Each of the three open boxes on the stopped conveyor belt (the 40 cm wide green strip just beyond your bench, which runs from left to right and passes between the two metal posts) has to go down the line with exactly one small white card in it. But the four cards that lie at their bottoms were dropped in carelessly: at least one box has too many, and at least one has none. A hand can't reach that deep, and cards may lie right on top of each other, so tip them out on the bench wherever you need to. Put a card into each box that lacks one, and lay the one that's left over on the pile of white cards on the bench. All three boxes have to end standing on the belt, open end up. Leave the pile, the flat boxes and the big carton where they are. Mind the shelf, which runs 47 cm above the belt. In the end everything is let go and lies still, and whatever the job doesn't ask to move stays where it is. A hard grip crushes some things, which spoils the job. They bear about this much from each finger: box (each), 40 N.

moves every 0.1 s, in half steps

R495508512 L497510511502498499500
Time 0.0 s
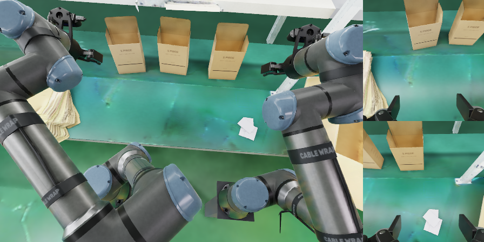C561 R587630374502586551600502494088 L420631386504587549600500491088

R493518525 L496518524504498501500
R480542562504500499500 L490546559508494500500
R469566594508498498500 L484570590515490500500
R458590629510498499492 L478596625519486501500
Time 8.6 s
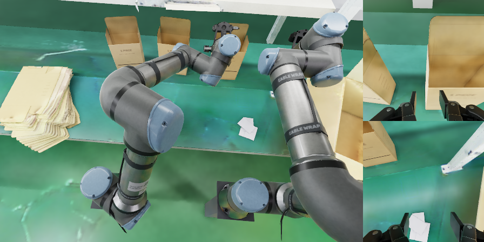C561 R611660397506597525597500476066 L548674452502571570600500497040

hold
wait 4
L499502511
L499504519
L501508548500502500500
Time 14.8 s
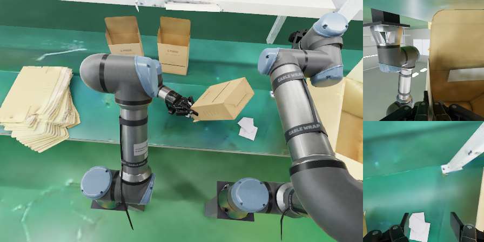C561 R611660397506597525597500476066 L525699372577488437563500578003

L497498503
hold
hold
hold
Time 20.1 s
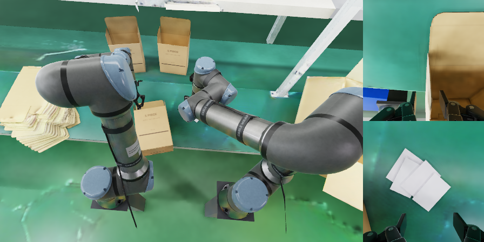C561 R526714388500600500600500501074 L445721383513571431598500519040

R564582594500612500500 L455412590
R578598613500634500500 L428402596
R567608597500616500500 L385422562
R555612576500592500500 L353446530
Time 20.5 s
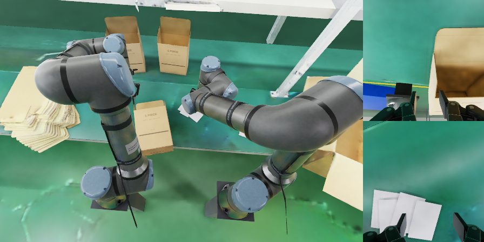C561 R534725399500600500589500454074 L437711393513571431598500519040

R537594548500558500500 L360468507
R520576527500532500500 L377484494
R510550514500516500500 L416492491
R505530505500508500500 L448494494
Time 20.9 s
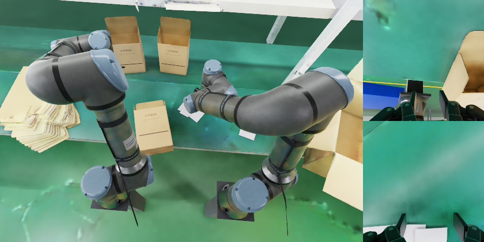C561 R537734404500600500579500439074 L422708393513571431598500519040

R504518499 L472496496
R501510498 L487498498
R501508498 L494498500
R501506498
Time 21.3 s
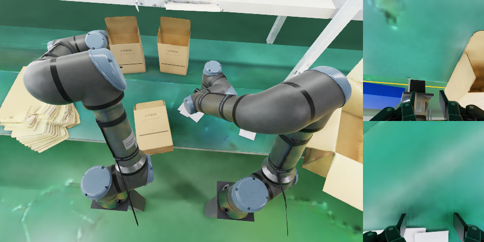C561 R537735404500600500578500437074 L420708392513571431598500519040

R501504498
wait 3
R500500500
R500502500
R500502500
R501504502
R501504502
R501506502
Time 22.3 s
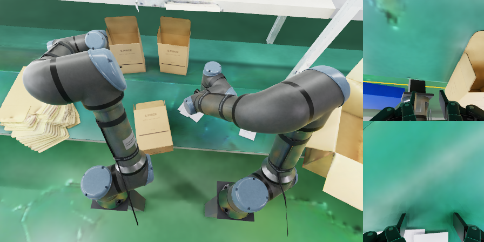C561 R538736404500600500578500437074 L419708393513571431598500519040

R500506500
R500504500
R500504500
R500504500
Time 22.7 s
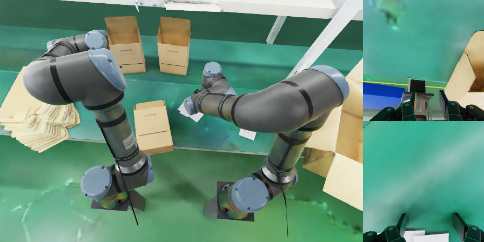C561 R538737404500600500578500437074 L420708393513571431598500519040

R500506500
R500506500
R500500500
hold
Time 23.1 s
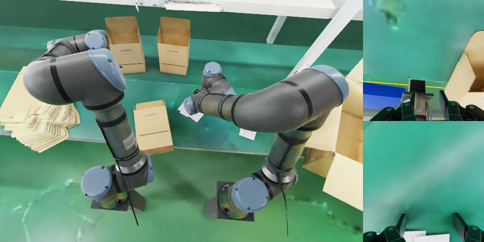C561 R537737404500600500578500437074 L420708393513571431598500519040

R500498500
R500496500
R500494500
R500492500
R500490500
R499490502
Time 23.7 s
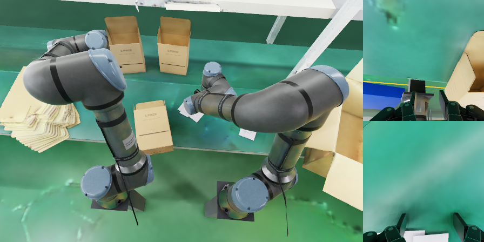C561 R538737404501600500578499437074 L420708393513571431598500519040

R499490502
R497480503
R498464501
R498454501
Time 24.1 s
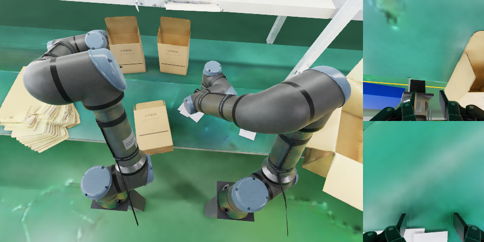C561 R538735404501600500578499437074 L420708393513571431598500519040

R498460501
R498470501
R498480501
R499488502
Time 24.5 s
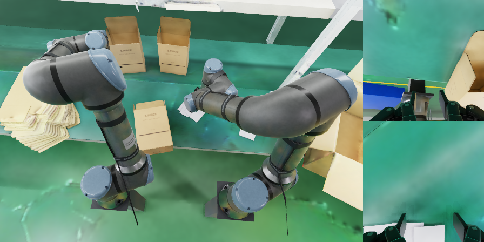C561 R538732404501600500578499437074 L420708393513571431598500519040

R497492503
R497494503
R499496502
hold
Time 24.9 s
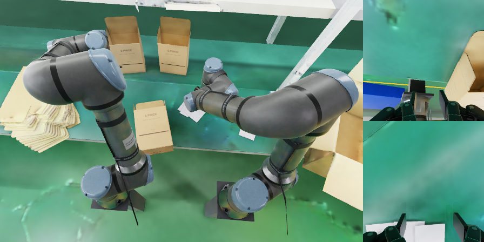C561 R538731404500600500578500437074 L420708393513571431598500519040

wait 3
R490502486504500505500
R478500473507500510500
R465510456513500517494
R452520443517500522494
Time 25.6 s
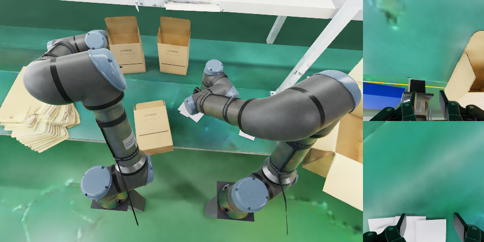C561 R535731402497600503578504438074 L420708393513571431598500519040

R461524451514500519493
R472526462510500514490
R485520477506500507500
R492514488
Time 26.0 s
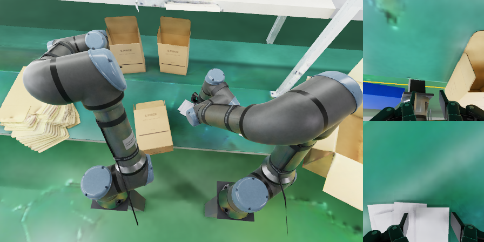C561 R531733397490599508577513438067 L420708393513571431598500519040

R496508493
R499506496
R501506496
R501504498
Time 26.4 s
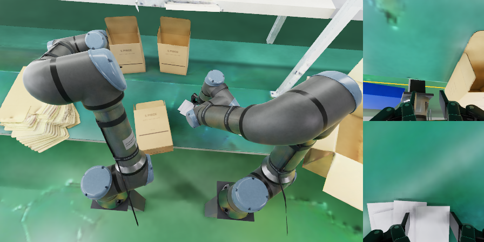C561 R531734397490599509577513438064 L420708393513571431598500519040

R501504498
hold
hold
hold
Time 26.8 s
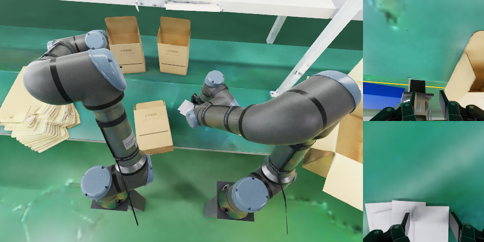C561 R531734396490599508577513438064 L420708393513571431598500519040

R500498500500500500482
R501498502501500502482
R500498500501500502482
hold
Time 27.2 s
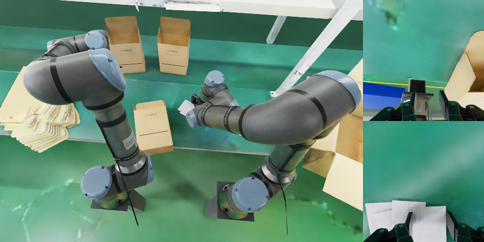C561 R531734396490599508577513438055 L420708393513571431598500519040

R500498500500500500491
hold
hold
hold
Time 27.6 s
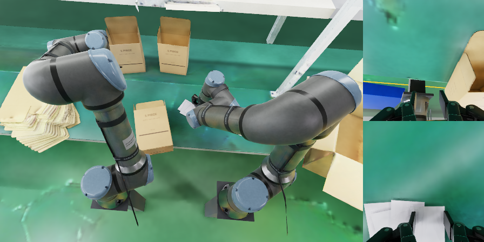C561 R531734396490599509577513438047 L420708393513571431598500519040

hold
R500498500500500500521
R500498500500500500521
R500498500500500500521
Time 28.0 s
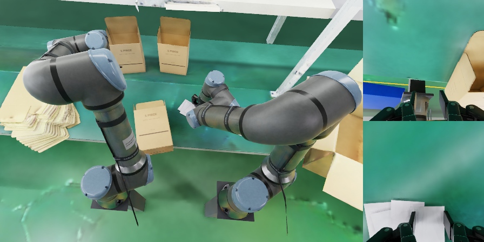C561 R531734396490599508577513438051 L420708393513571431598500519040

R500498500500500500521
R499498502500500500511
hold
hold
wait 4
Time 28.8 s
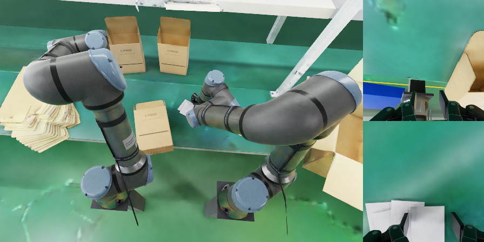C561 R531734397490599508577513438067 L420708393513571431598500519040

R501504498
R501506498
R501506498
R501506498
R501506498
R501504498
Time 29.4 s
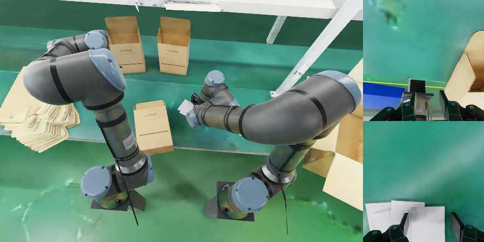C561 R531734397490599509577513438067 L420708393513571431598500519040

R501504498
hold
hold
hold
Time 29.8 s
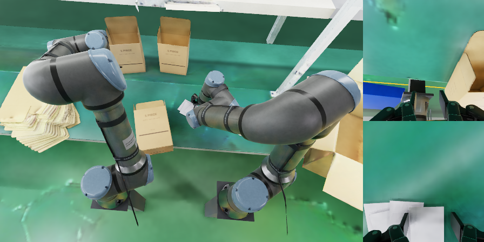C561 R531735396490599508577513438067 L420708393513571431598500519040

hold
R500498500500500500479
R499498502500500500479
R501498502500500500479
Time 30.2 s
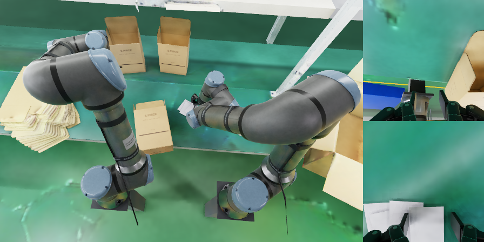C561 R531735396490599508577513438062 L420708393513571431598500519040

R500498500
R500498500500500500488
R503496497
R503492495
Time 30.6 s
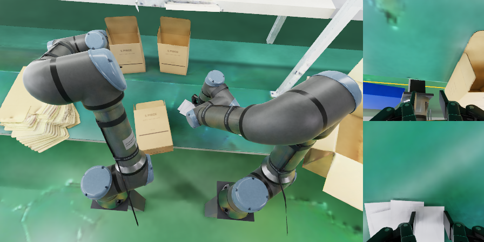C561 R531734396490599508577513438046 L420708393513571431598500519040

R501494498
R501496498
hold
hold
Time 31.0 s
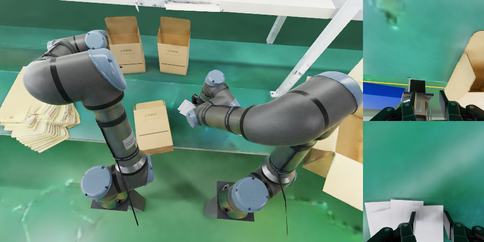C561 R531734396490599508577513438046 L420708393513571431598500519040

R502498499500500500521
R502496499500500500521
R502496499500500500521
R500498500500500500521
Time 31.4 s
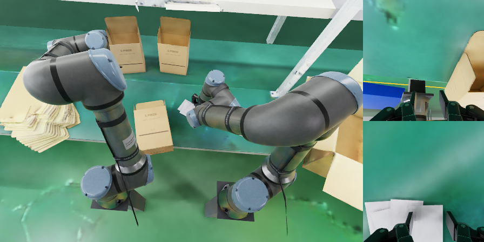C561 R531733396490599508577513438061 L420708393513571431598500519040

R500498500500500500512
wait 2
R499502502
R499510502
R497514505
R497514505
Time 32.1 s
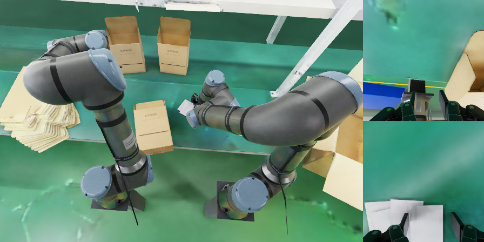C561 R531734396490599508577513438067 L420708393513571431598500519040

R499512502
R499508502
R501504502
R500504500
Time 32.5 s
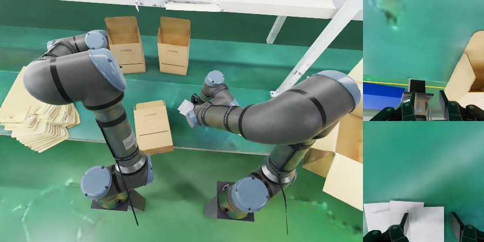C561 R531735396490599508577513438067 L420708393513571431598500519040

hold
hold
R500502500500500500479
R500502500500500500479
R500500500500500500479
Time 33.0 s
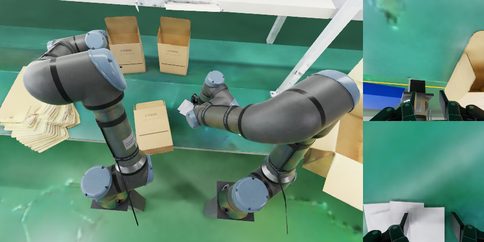C561 R531735397490599508577513438063 L420708393513571431598500519040

hold
R499500498500500500488
R500500500
hold
R500498500
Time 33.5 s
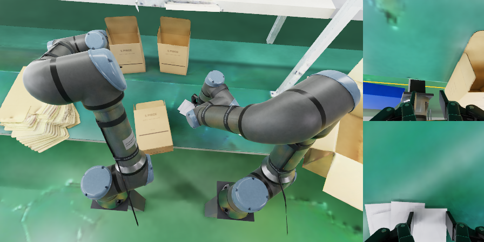C561 R531735397490599509577514438052 L420708393513571431598500519040

R500496500500500500514
R498494501
R499492502
R499490502
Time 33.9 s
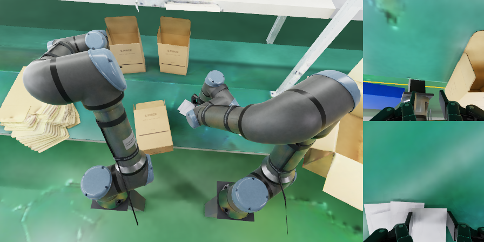C561 R531735397490599508577513438061 L420708393513571431598500519040

R497490503500500500496
R497490505500500500486
R497492503500500500486
R497494503501500502486
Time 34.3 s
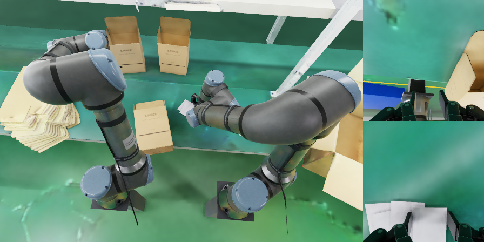C561 R531734397490599508577513438055 L420708393513571431598500519040

R499494502502500501493
R499496502
R499496502
hold
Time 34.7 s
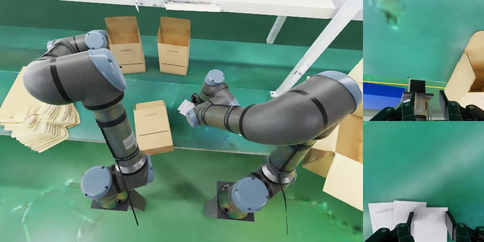C561 R531733397489599509577514438052 L420708393513571431598500519040

hold
hold
hold
hold
R500500500498500499516
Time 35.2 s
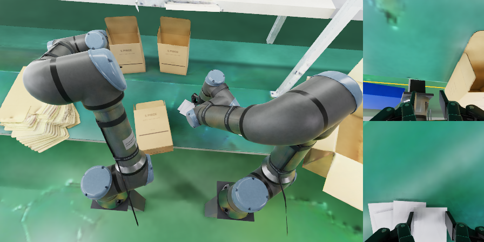C561 R531733397489599509577514438052 L420708393513571431598500519040

R500498500498500499516
R499502496495500495516
R496504495491500492516
R496506495494500493507
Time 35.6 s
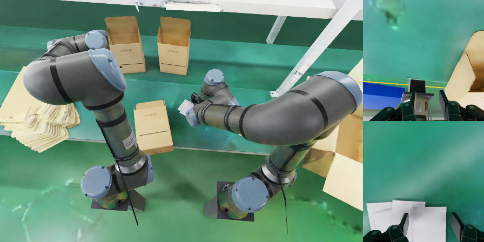C561 R531733397491599507577512438067 L420708393513571431598500519040

R497508497495500495500
R499508498
R499508498
R500506500
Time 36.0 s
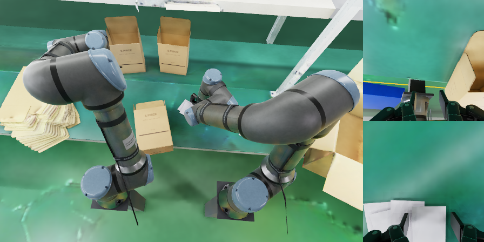C561 R531734396493600506578509438067 L420708393513571431598500519040

hold
hold
hold
hold
hold
hold
R498498501
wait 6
R500498500502500499479
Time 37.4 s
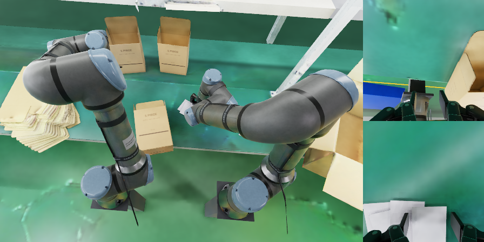C561 R530735396493600505578509438067 L420708393513571431598500519040

R500498500502498499479
R500498500502498499479
hold
R502502499500500500488
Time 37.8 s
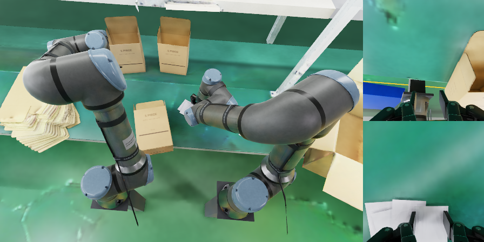C561 R530734397493600506578510438046 L420708393513571431598500519040

hold
hold
hold
R502502499500500500521
R502502499500500500521
